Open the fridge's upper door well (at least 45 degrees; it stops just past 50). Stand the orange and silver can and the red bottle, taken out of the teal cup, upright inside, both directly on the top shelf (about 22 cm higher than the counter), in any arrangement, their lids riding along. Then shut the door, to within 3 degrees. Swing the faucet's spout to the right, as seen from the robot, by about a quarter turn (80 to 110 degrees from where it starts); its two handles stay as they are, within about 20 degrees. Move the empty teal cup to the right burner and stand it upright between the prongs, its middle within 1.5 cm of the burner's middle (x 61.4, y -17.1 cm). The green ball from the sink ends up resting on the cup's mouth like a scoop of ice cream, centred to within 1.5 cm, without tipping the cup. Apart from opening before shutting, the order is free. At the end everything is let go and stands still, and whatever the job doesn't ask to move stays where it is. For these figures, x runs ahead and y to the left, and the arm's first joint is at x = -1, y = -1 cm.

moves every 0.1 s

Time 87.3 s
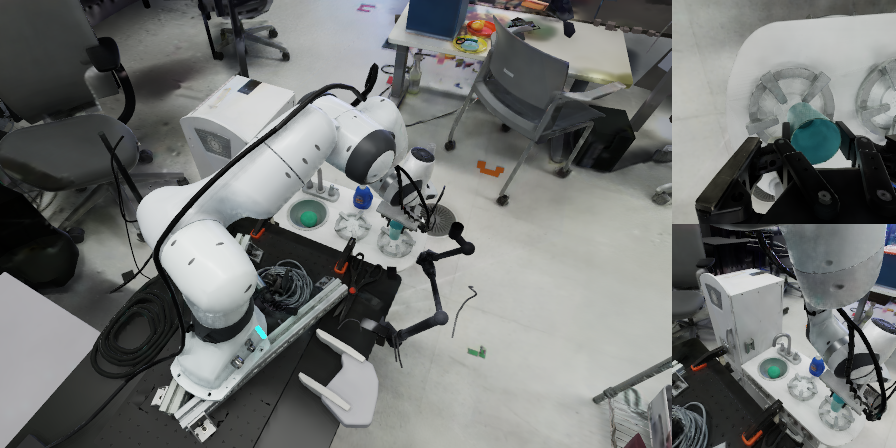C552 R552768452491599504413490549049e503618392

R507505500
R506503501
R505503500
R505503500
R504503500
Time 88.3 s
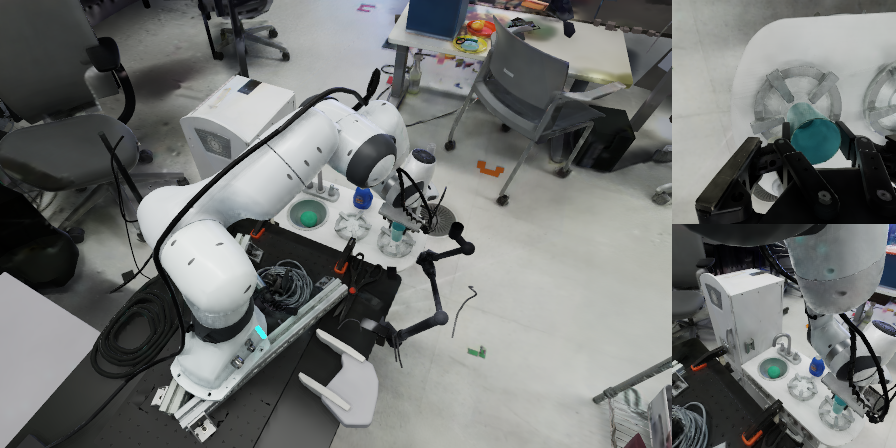C552 R554769452492600504412491547049e504620391

R499499502
R499499501
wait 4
R500500500
R499501501
R499505501
R499508501
R500512501
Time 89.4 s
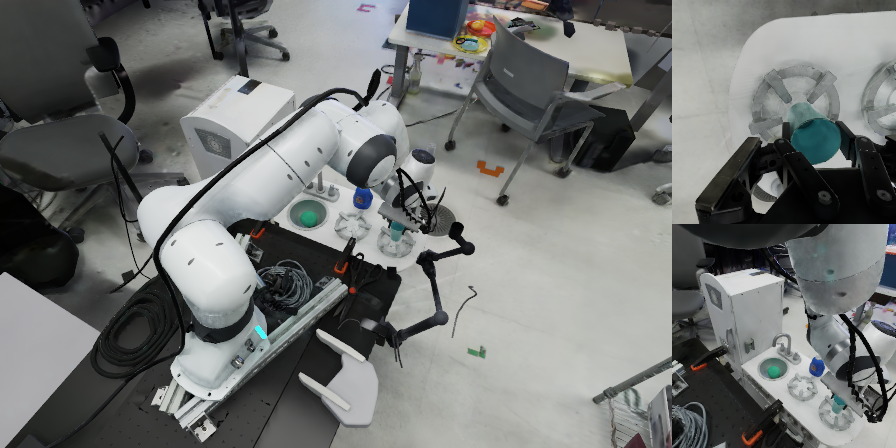C552 R553770452491600504413490548049e504620391

R501514502
R502514503
R502514503
R502513503
R502512503
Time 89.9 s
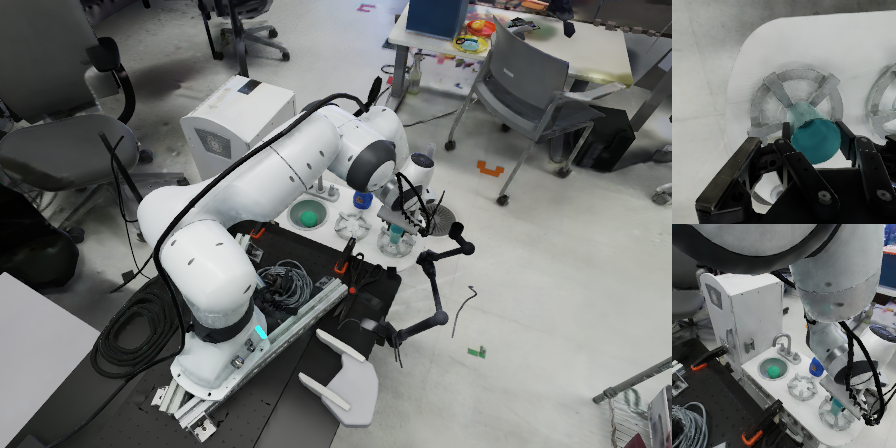C552 R553773452491600503413490548049e504623392

R502511503
R501513502
R501511502
R501508501
R500506501
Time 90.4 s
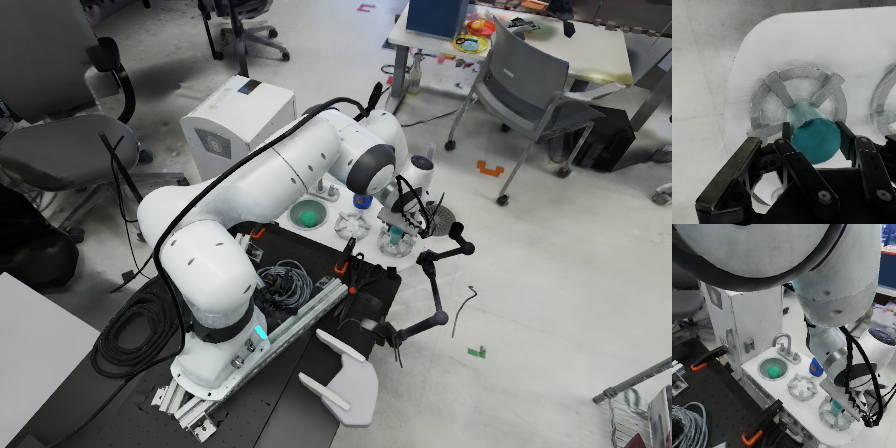C552 R553775452491600504413490548049e504625392

R500504501
R500503501
R500503501
R500503501
R500503501
R500502501
R500502501
R500502501500499499521
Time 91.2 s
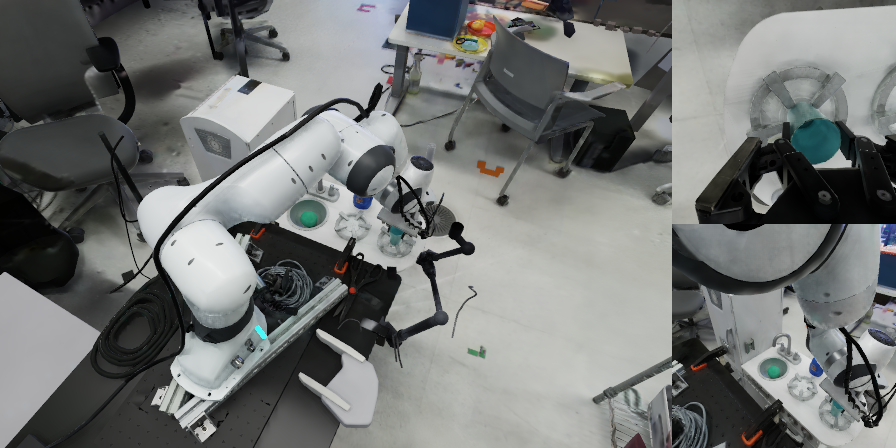C552 R553776452491600504413490548049e504626392

R500502501500499499521
R500502501500500499521
R501501501500500499514
R502498500
R503496500
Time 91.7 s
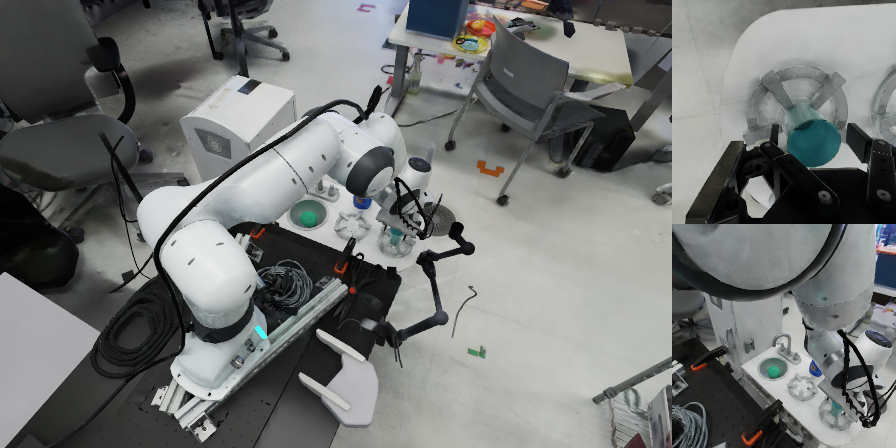C552 R553777453492600504413491548070e504627392

R503496499
R502496498
R500497497
R499497498
R498497498
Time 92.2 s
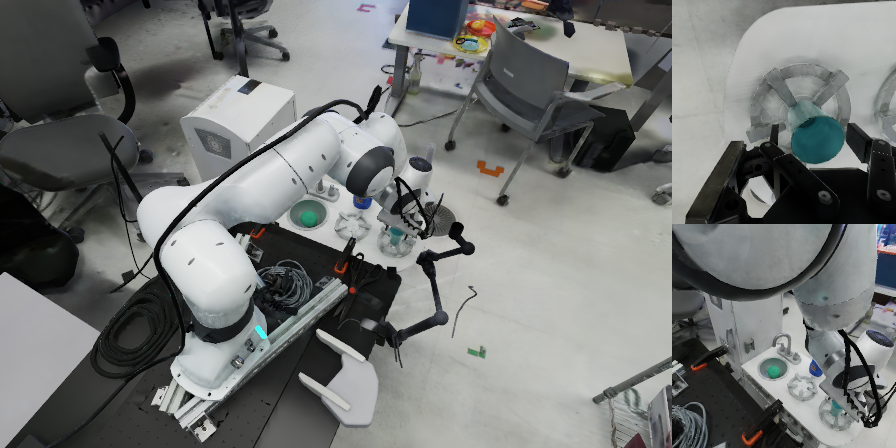C552 R554777453493600504413491548070e504627392

R498497499
R498493499
R498489498
R498478497
R497468496
R492458497
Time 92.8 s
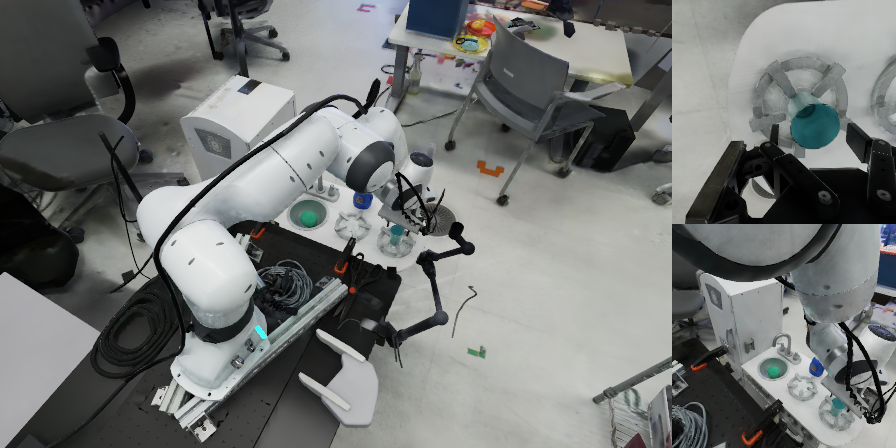C552 R555772455494600505413492548070e504623392

R488451498499499502500
R475451504499497503500
R463455509500496504500
R453465515500495504500
R448474517500495504500
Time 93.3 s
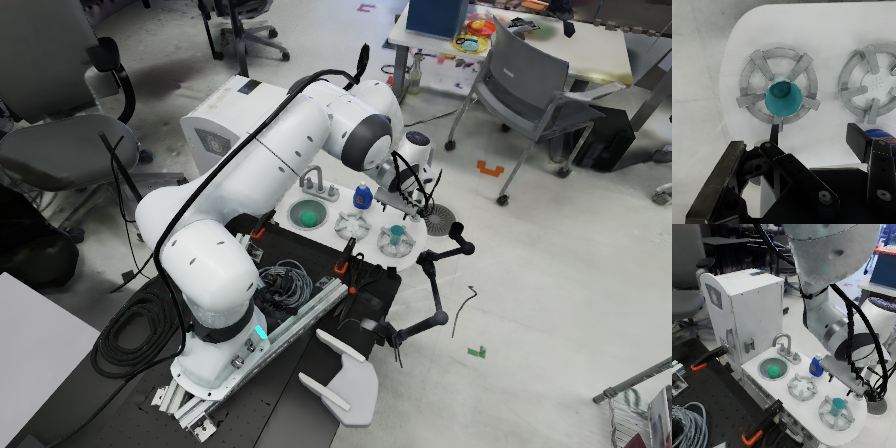C552 R549757460494600506411492544070e500610393

R448481518500495504500
R462488511500496504500
R465489512501496503500
R466489514501496503500
R461487518502496503500
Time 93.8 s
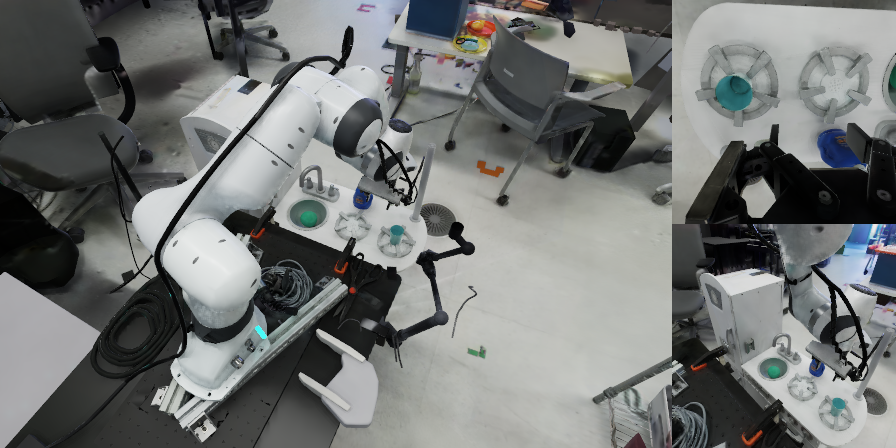C552 R535753468491599506409489539070e495605396

R467489515502496502500
R465488517502496502500
R464488519502496502500
R461487522502495502500
R469489517502496502500
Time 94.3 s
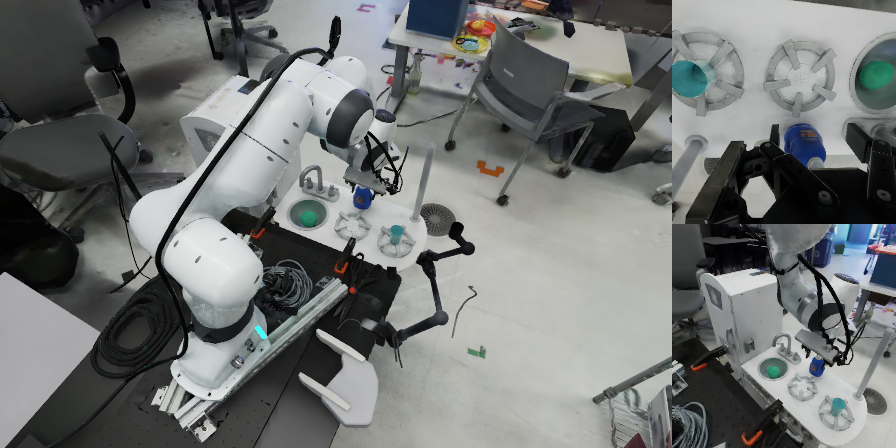C552 R523749476489599507407487534070e491603398

R467489517502497502500
R465489517502497502500
R461489520502497502500
R468491515501497501500
R466492516
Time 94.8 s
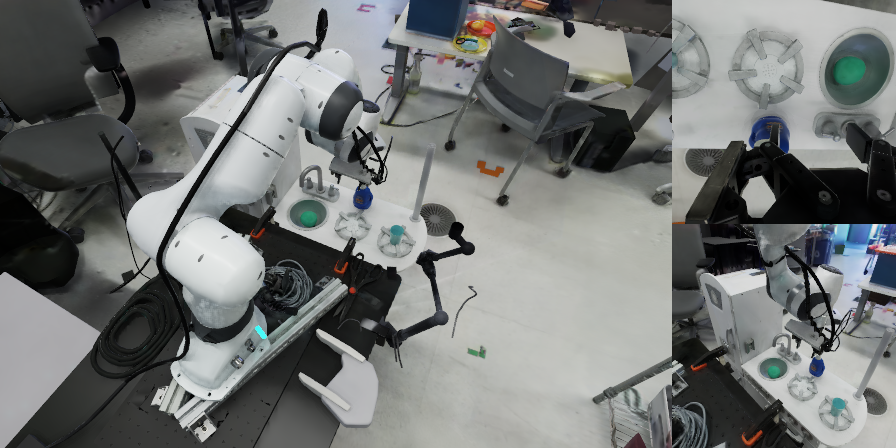C552 R511747484487599508406485530070e486601401

R464492516501498501500
R460492518
R468493514
R467494515
R465495516
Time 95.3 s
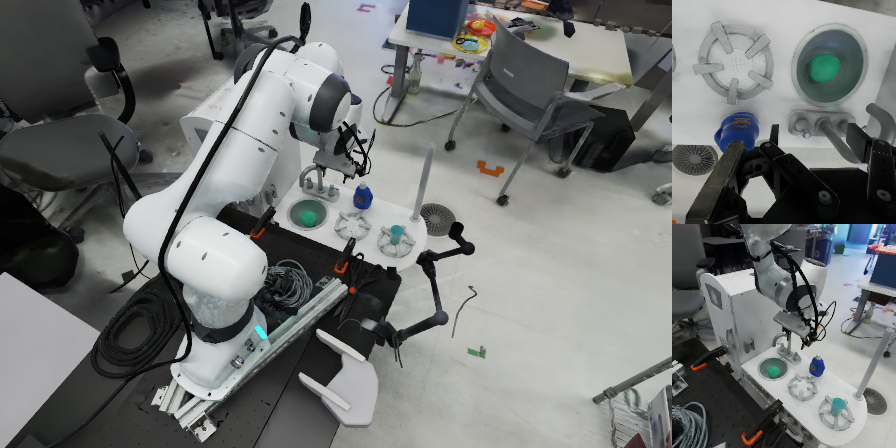C552 R498745490487599508405485529070e480601404

R461495519
R469495516
R468496520
R468496522
R469496524
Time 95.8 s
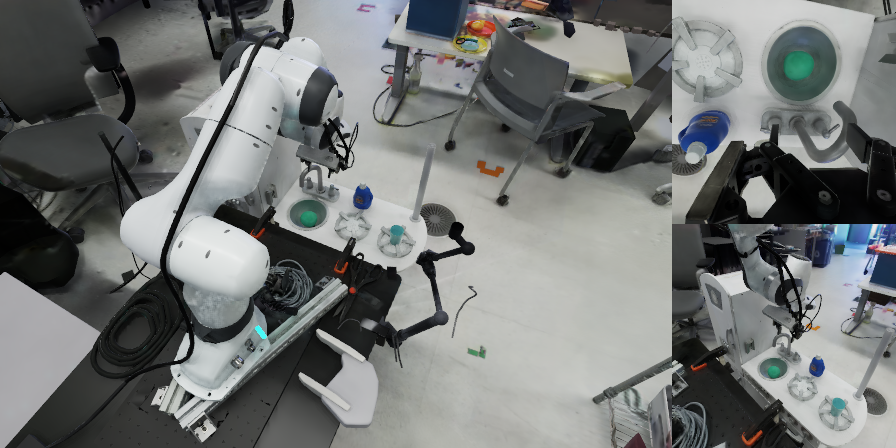C552 R485744496487599508405485529070e474601407

R467498528
R466500531
R473503529
R480507526
R491511519
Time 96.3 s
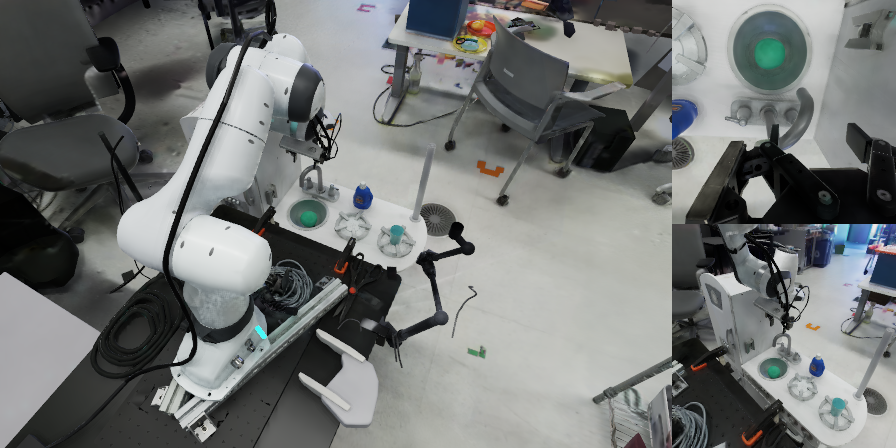C552 R472742505487599510405485528070e468602410

R498515513
R502523507
R504530504
R504536503
R503539503
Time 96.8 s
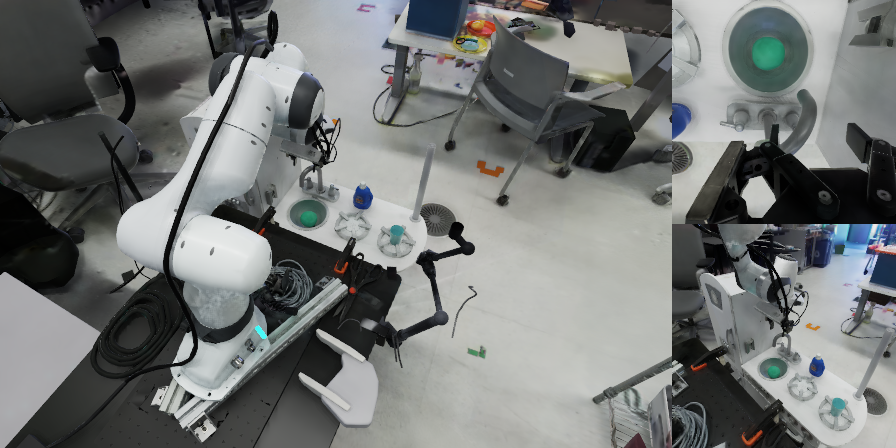C552 R472749506487599509406485529070e468608412

R503535504
R503530505
R506520504
R509512502502497500500
R515507498502494499500
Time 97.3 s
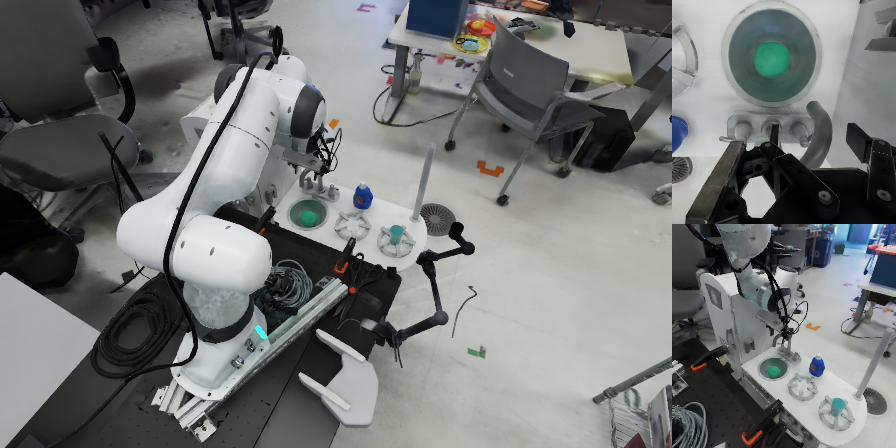C552 R473756504487599508406485530070e468614413

R519505494502491499500
R525504491502488499500
R528504488501485499500
R530504489501483499500
R535503490500482499500
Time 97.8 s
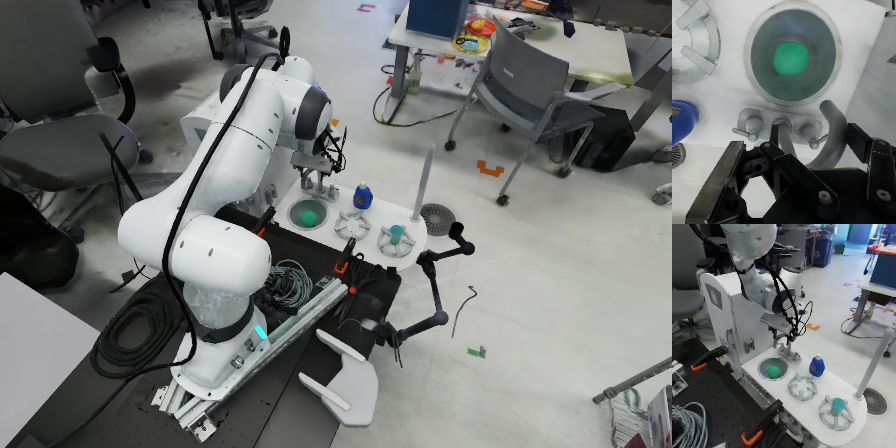C552 R479756502488599506402487516070e471614412

R540503495500482498500
R541503499500481498500
R527503503500486500500
R520505509500485500500
R514506512500485501500
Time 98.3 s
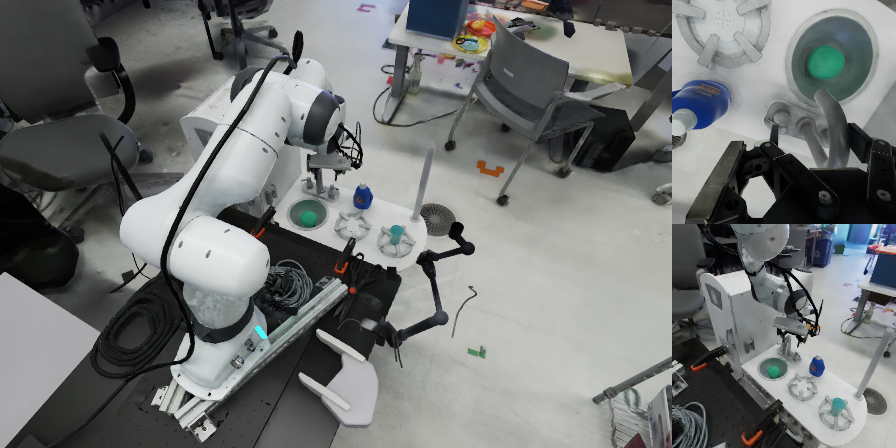C552 R492756501491600505400491498070e476615411

R513507513500484501500
R510507511500488501500
R509507511501489501500
R508506511501490502500
R508506511500490502500
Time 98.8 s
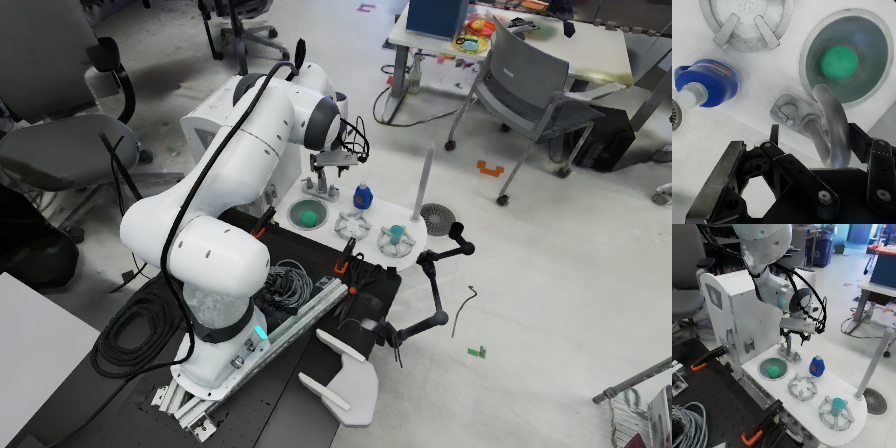C552 R495756503493600503401494486070e476618411

R508505511500490502500
R507505509500492502500
R507505509501492502500
R506506509501492502500
R505506508501493502500
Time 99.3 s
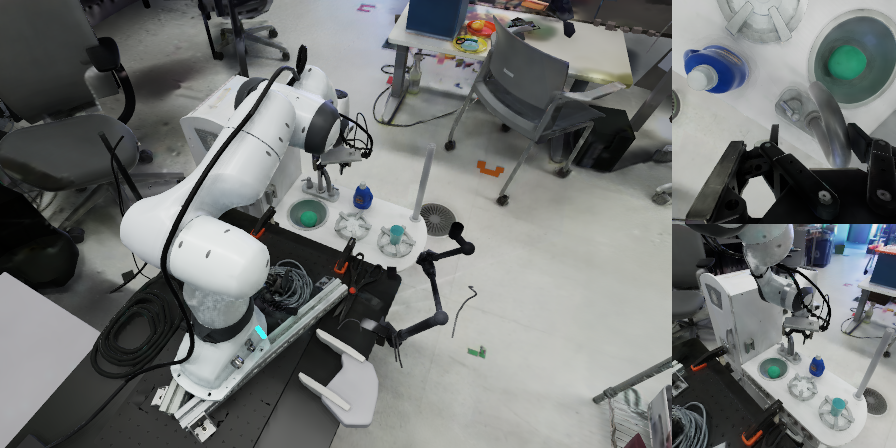C552 R496756506494600503403495478070e476621411

R504506506500495503500
R503505504500496503500
R502505503500497503500
R502504503500497503500
R502504502500498503500
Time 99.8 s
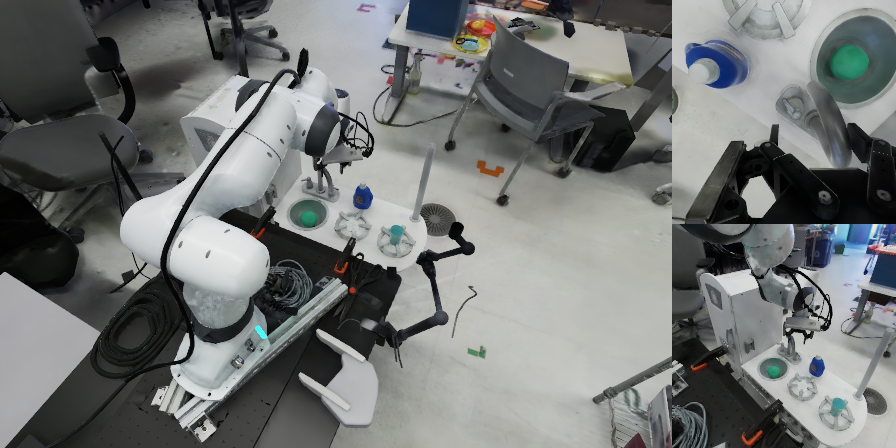C552 R497756507493600503403494475070e477623411

R502504502500498503500
R502504501
R501503501
hold
R498500501
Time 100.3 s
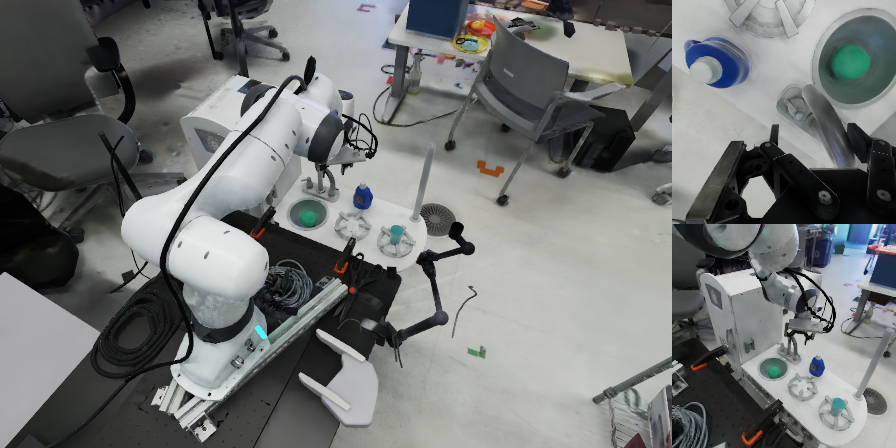C552 R498758507491600503404492474070e478625411

R498498500
R499498500
R499498499
R499498499
R499499499
R499499499
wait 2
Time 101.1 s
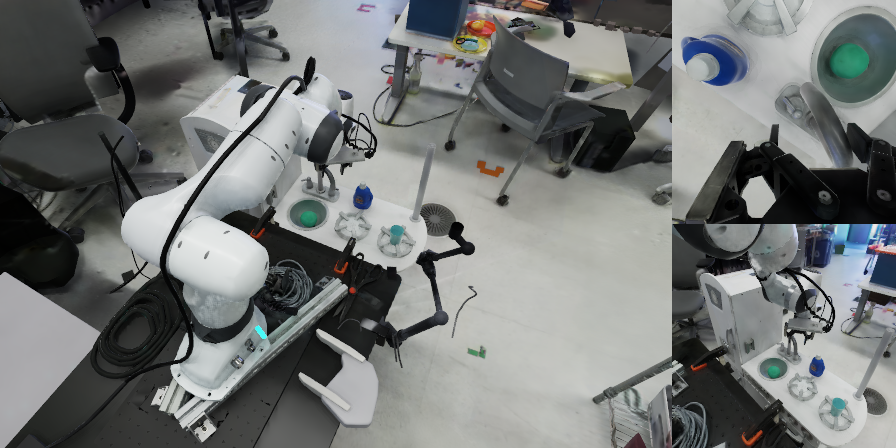C552 R497758507491600503404492474070e478626411

R501499498
R501499498
R501499498
R501499498
R501499498
R501499498
R500498499
R500498499
hold
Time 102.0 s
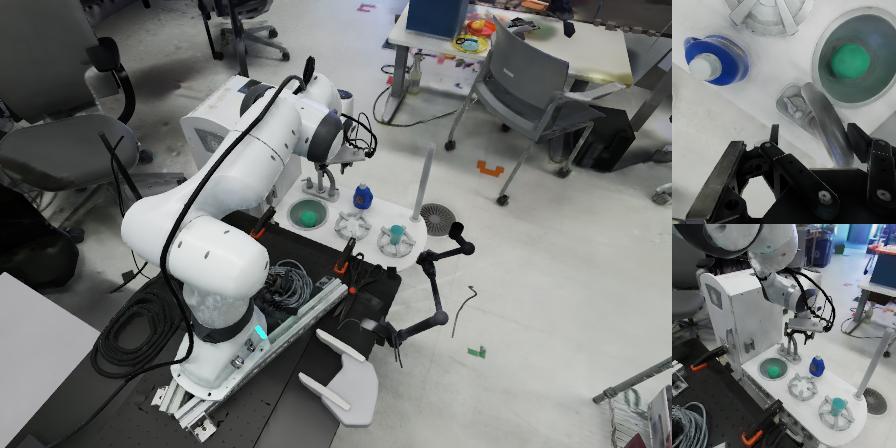C552 R497757507491600503404492474070e478625411

hold
R499500498
R499501498
hold
hold
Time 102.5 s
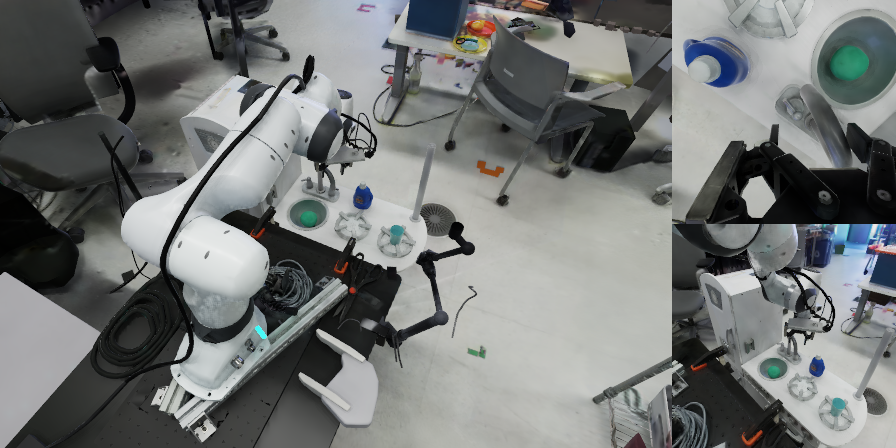C552 R497757507491600502404492474070e478625411

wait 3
R498498499
R496497497
R494488495
R492481494
R491469493502501499508
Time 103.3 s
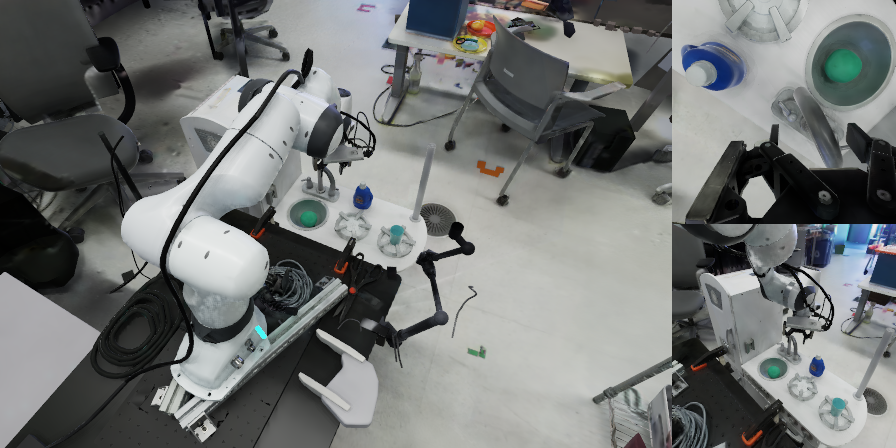C552 R496755505491600501404492474071e478621410

R490460492502502499507
R487461488503505499506
R485465484503508498500
R480482477504513497500
R476497471505517496500
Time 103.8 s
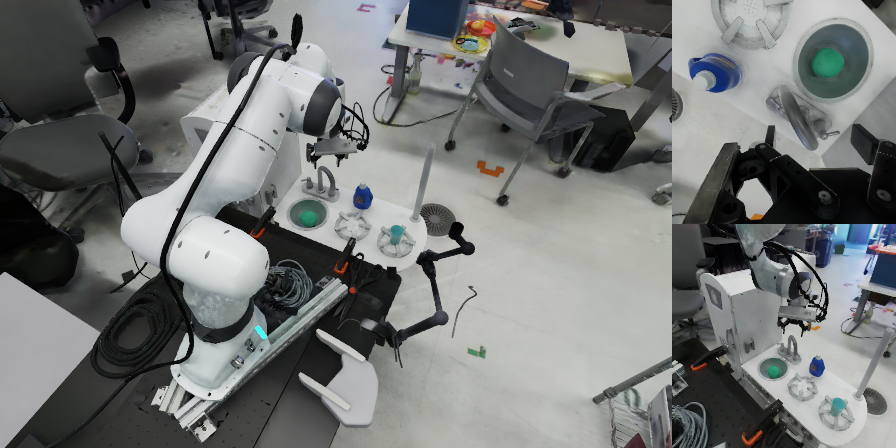C552 R492743501494600504401495484078e476606408

R474515470505518496500
R472527471505519496500
R478524480504515497500
R481528486504513498500
R483532492503512499500
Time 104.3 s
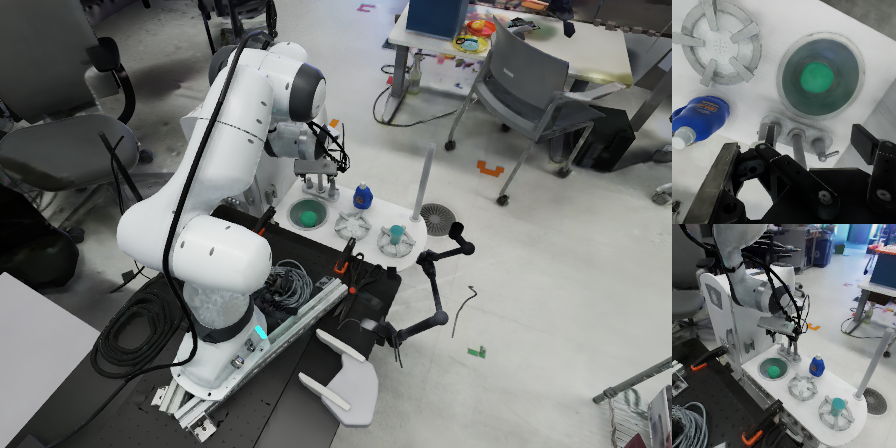C552 R484752491500600507400500504078e469603410

R485536496503511500500
R484544498503511500500
R484550500503511500500
R484551502503510500500
R488542506504507500500
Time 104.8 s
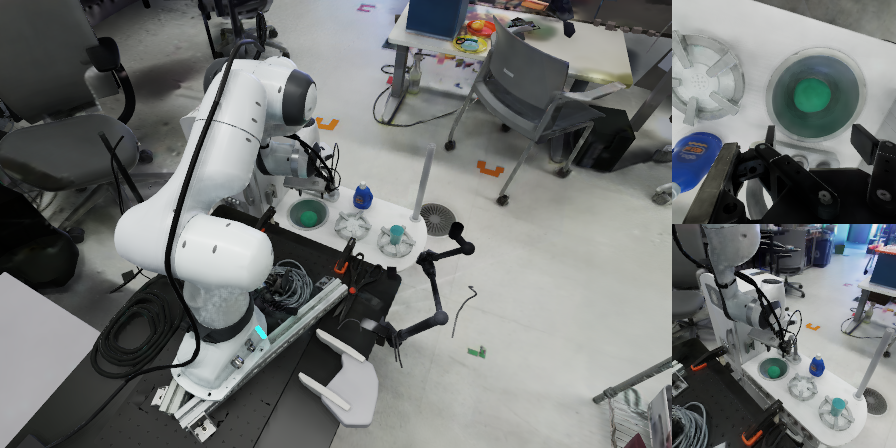C552 R479765485502600507402501518078e464609413

R490538510504506500500
R492533512504506500500
R492530512503505500500
R492528512503504500500
R492526513503503500500
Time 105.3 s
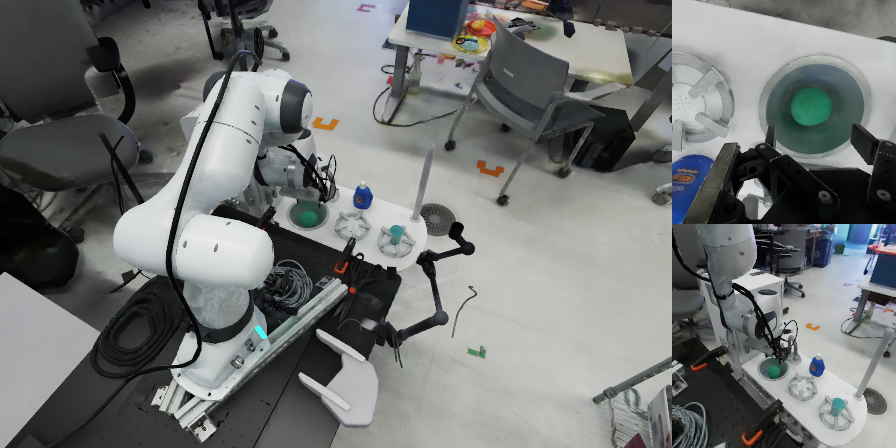C552 R477773483503600507403501525078e462616415

R493523513504503500500
R494521513504502500500
R494520512503502500500
R494520511503502500500
R494520511503502500500
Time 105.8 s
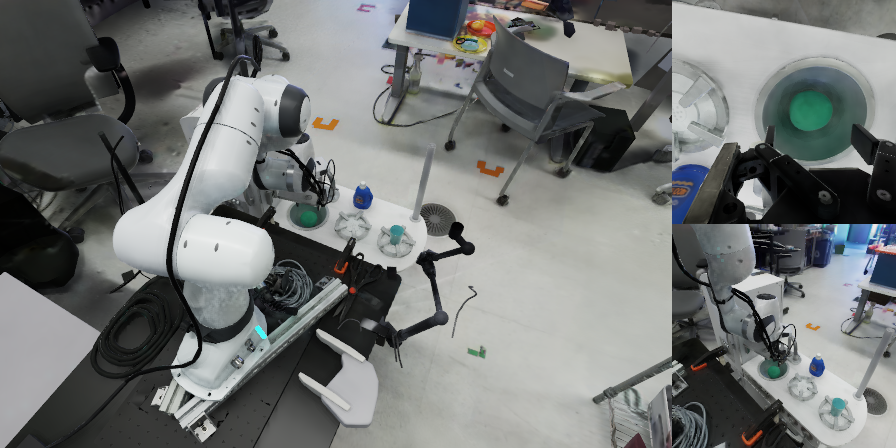C552 R476776483503600507404501528078e461619416

R494518511503501500500
R494516511503501501500
R495514512503500501500
R496512512503500501500
R496511512503500501500
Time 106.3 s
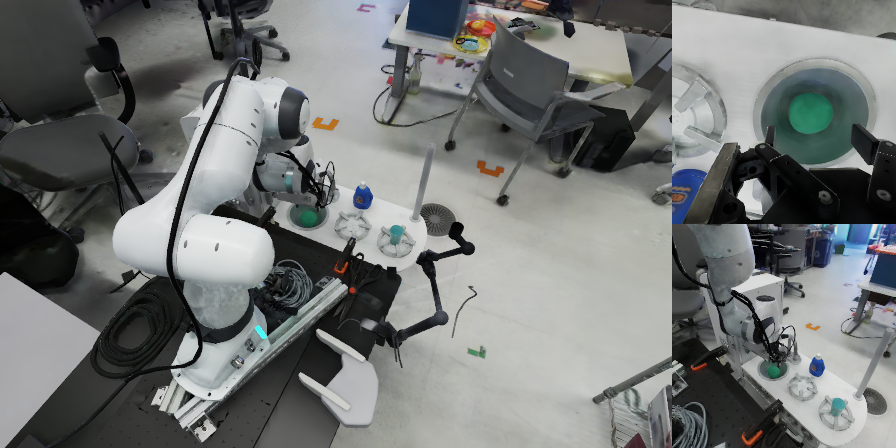C552 R475778483503600507404501528078e460621416

R495511512503500501500
R495511510503500501500
R495509508
R496505505
R498501503
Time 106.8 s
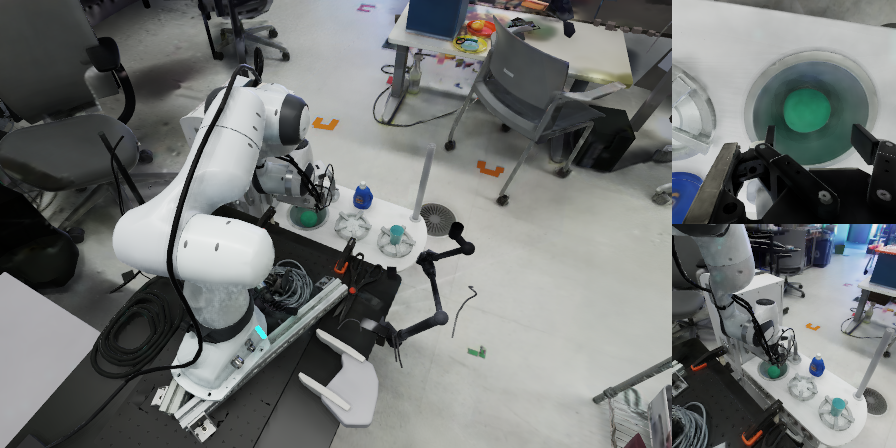C552 R474781486503599510404500529078e460625417

R500498501
R501497500
R500497499
R500497498
R500497497
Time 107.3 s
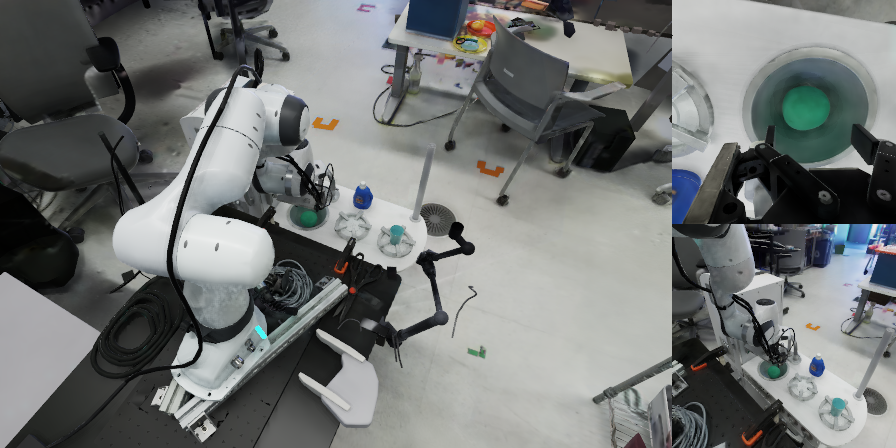C552 R474781487503599510404500529078e460625417

R500497497
R500497497
R500497497
R500497497
R500497497
R500498497
R500498497
R500499497
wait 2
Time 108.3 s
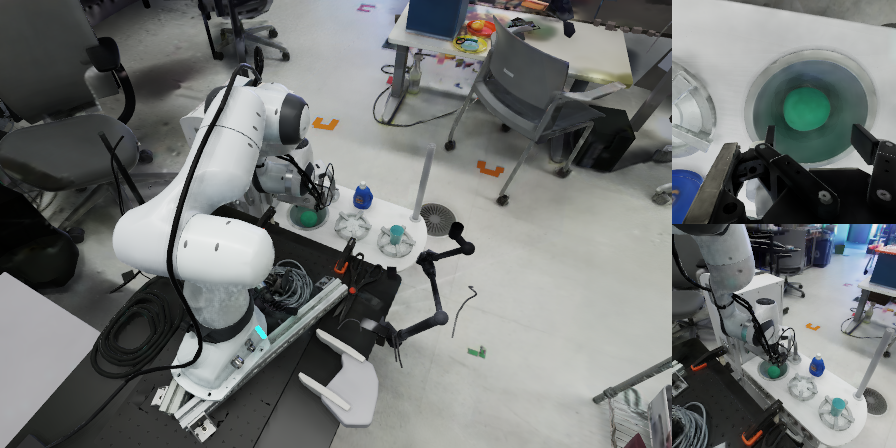C552 R474781486503599510404500529078e460625417

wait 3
R500503501
R500506501
R500514502
R500521503
R500532504
R501540506
R501544509
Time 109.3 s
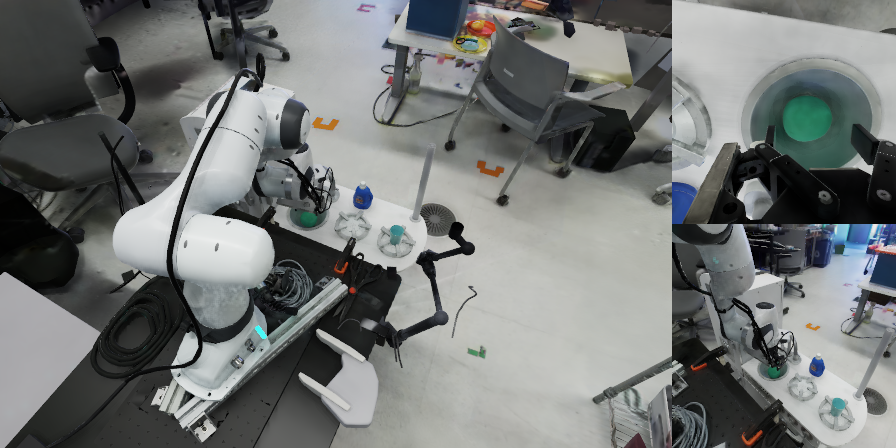C552 R474786484502600509404500529078e460629417

R501546511
R502541512
R502536512
R502527511
R502520510
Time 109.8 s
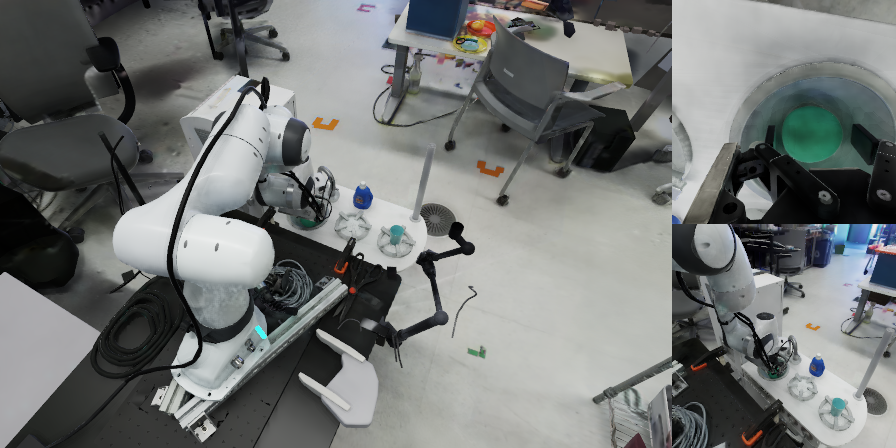C552 R474796485502600510404499528078e460639416

R501514509
R501511507
R501510506
R501510505
R501508505500500499460
